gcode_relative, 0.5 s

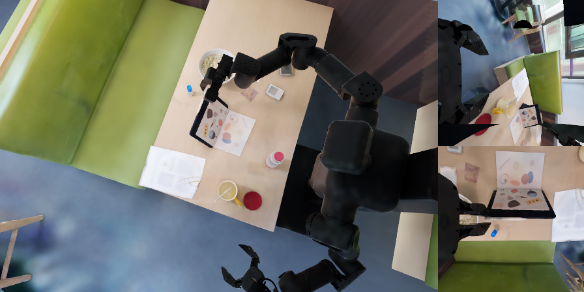R 599 -229 175, 28 -2 -96, 96 -3 28, 19. L 272 450 140, 76 -30 -57, -38 -92 -2, 108. Camera 382 257 1290, 7 -21 -98, -95 -31 0

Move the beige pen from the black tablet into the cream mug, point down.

T1 G91 G1 X1.1 Y-0.3 Z-4.1 A0.0 B0.0 C0.0 S19.1
